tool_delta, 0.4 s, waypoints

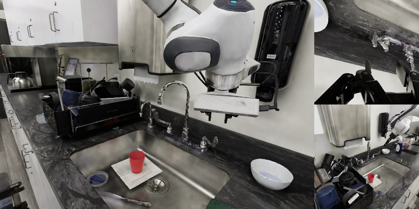R 209 188 505, 23 83 51, -93 3 37, 45. Camera 399, 1 28 96, 100 -4 0

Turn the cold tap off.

R505522488498500504499
